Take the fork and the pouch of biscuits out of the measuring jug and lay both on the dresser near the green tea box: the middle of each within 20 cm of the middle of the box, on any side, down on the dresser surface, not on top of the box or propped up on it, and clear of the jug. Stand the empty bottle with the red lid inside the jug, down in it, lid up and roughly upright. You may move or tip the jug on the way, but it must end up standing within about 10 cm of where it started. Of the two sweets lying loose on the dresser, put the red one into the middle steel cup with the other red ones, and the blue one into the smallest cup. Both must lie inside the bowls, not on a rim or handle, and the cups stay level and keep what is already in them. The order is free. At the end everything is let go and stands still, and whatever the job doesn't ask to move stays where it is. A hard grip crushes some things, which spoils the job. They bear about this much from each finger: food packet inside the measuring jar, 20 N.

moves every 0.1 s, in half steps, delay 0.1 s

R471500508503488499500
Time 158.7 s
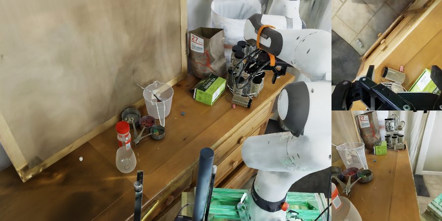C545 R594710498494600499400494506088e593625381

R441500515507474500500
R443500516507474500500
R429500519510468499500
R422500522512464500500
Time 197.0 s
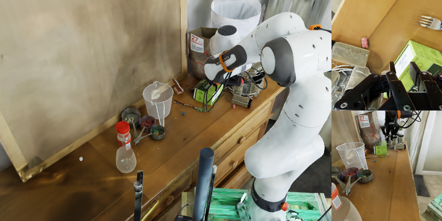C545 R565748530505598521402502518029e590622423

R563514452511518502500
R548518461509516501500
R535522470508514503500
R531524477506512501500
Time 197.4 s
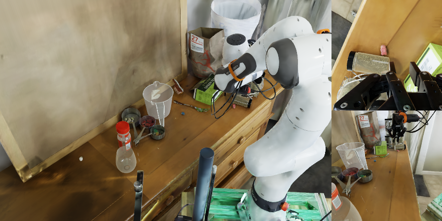C545 R574751527508597524404501527029e592621420

R527524479506510501500
R523524482506510501500
R520524484504508500500
R517524485504508500500
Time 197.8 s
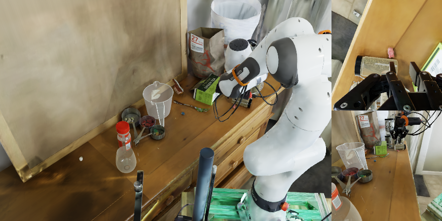C545 R577754526510596526405501532029e593621420

R514522485504506500500
R513522487503506502500
R511518486
R508514486
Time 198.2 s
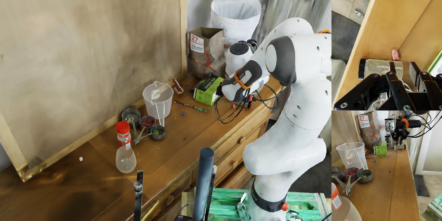C545 R579756526511596527406501535029e593622422

R506510487
R504506486
R504504486
R504504486
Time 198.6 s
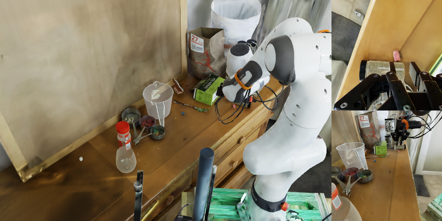C545 R579757526511596527407500536029e592622423

R504504486
R503504488
R502500489
R501498494
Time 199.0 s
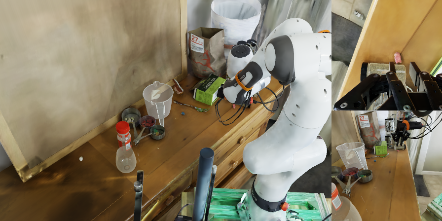C545 R579758524510596527407500536029e593622423

R500494496
R501492498
R501494498
R501496498
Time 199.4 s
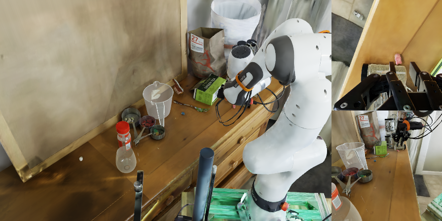C545 R579758524510596527407499536029e593622422

hold
hold
hold
hold
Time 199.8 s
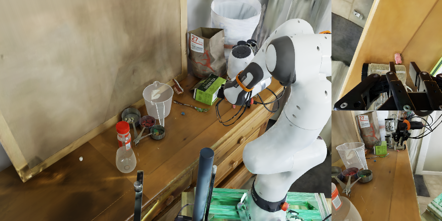C545 R579758524510596528407499536029e593621422

hold
R502520508499502497500
R504534512499504497500
R504542517
R501548522
R499548525
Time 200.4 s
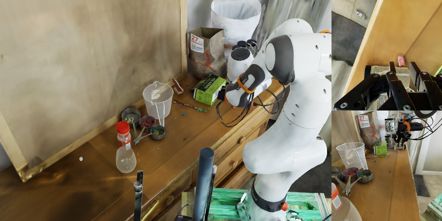C545 R581761523512595528407501537029e592622424

R496542528
R496538528
R498534529
R498532529
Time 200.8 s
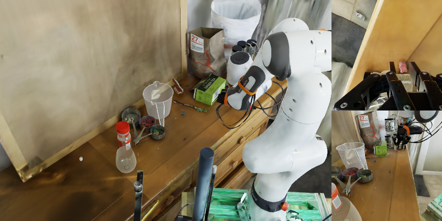C545 R581765524512596527407501537029e592623429

R499528528
R499524528
R500520526
R500518523
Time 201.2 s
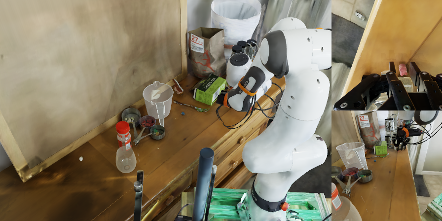C545 R581767525512596527407501537029e592624432

R500518523
R501516522
R501514522
R499512521
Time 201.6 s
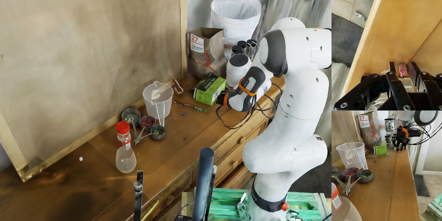C545 R581768525512596527407501537029e591624433

R499512521
R499512521
R498512518
R499510513
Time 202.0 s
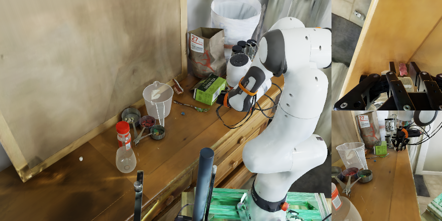C545 R581769527511596527407500537029e591625434

R497506508
R496500502
R497496498
R498496496
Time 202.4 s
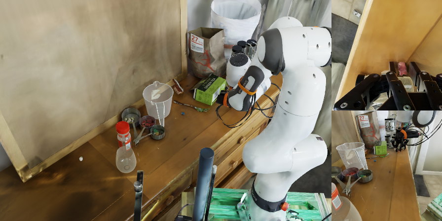C545 R581770528511596527407500537029e591625437

R498496496
R500496496
R500496496
R500496496
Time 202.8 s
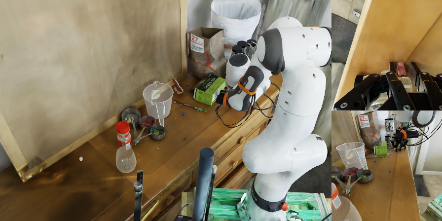C545 R580770528511595528407500537029e591625437

R500496496
R500496496
R502496497
R502496497
R502496497
R500498496
R501498494
R501500494
R501500494
R502500497
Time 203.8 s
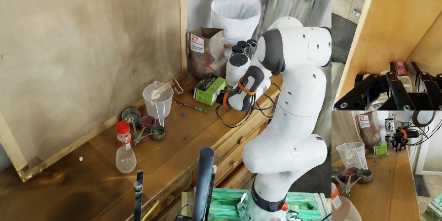C545 R580770528511595528407500537029e591625436

hold
R501500498498502499472
R501500498498502499472
R500500500500500500474
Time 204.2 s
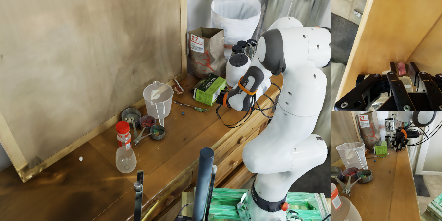C545 R581770528512596527407501537018e591625436

R499500502499500502483
R497500501499500502492
R497502501500500500493
R497502501500498500493
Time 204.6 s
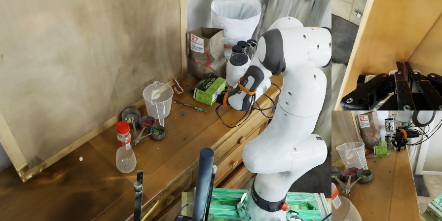C545 R581769528511596527408500538008e591625436

hold
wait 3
R498486496
R496470491
R495448485
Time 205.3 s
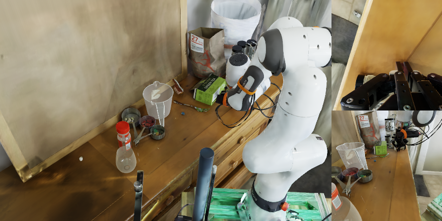C545 R580769528511596527407500537008e591625434

R495430478
R498440480
R499458483
R501478487
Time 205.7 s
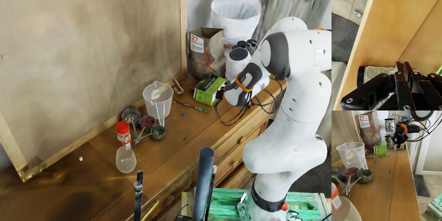C545 R579761526511595528407500537008e592623428

R502494489
R501500494
hold
hold
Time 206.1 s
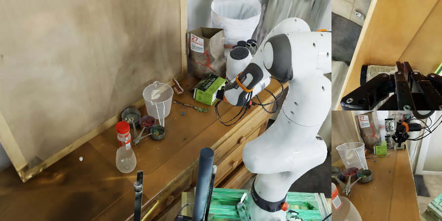C545 R580760525511596527407500537008e592622425

hold
hold
hold
hold
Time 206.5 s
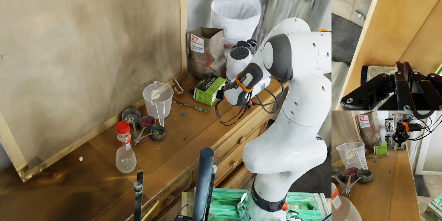C545 R580760525511596527407500538008e592622424

R476476490
R453456478499504502493
R427448469
R417446462501504503493
R416452461501506503493
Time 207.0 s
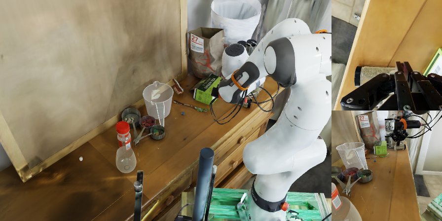C545 R571754522511596526407500538008e592621419

R444468469501508503493
R444474472501508503493
R439476473501510503493
R425474472501510503493
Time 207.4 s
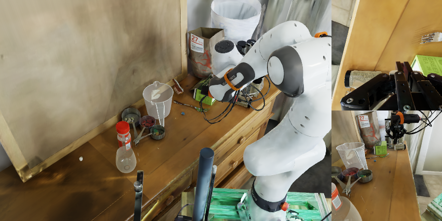C545 R561749517510596525408499539008e591620412

R440480479501508503493
R435476483501508503493
R431476485501510503493
R418472484501510503493
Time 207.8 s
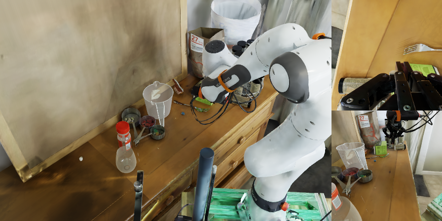C545 R551746512509597525409498541008e591620409

R434478492501510503493
R430478492501510503493
R427478492501510503493
R414476486501510503493
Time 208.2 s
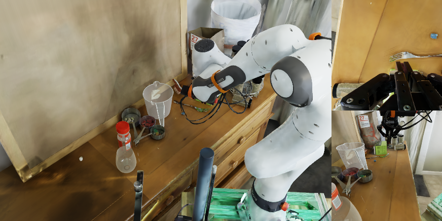C545 R541743508509597524409498542008e590620407

R430480492501510503493
R425482491501510503493
R423484492501510503493
R410484489499510502493
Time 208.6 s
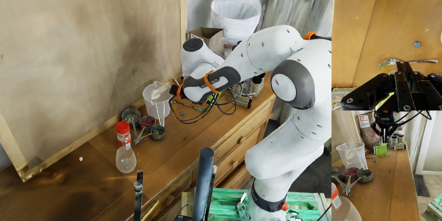C545 R532740505508597524410497544008e589620407

R425490496499510502493
R419492497498510503493
R413496495498510503493
R401496492497512505493
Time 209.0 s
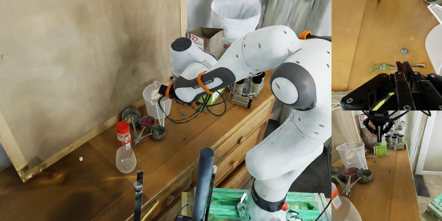C545 R521737501508597525411496546008e587621407

R417500497498510503493
R415502496498510503493
R411502496498510503493
R398502493497512505493
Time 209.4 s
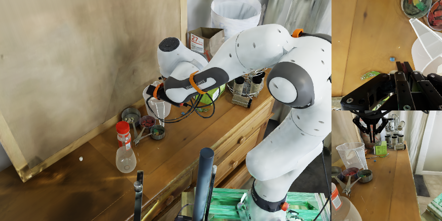C545 R510735497507597524412495547008e585621409

R416504499498510503493
R413508500496510502493
R407512501496510502493
R395514498498510503493
